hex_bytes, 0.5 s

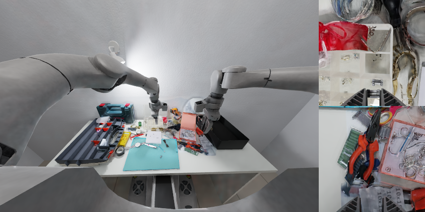R 294 430 426, 0 100 0, 4 0 100, 26. L -23 532 616, 5 99 14, 5 14 -99, 16. Base. Camera 585, 0 50 86, 100 0 0

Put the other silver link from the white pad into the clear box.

800800800800800800C7A7F47FB8798017F980DC3A800800800
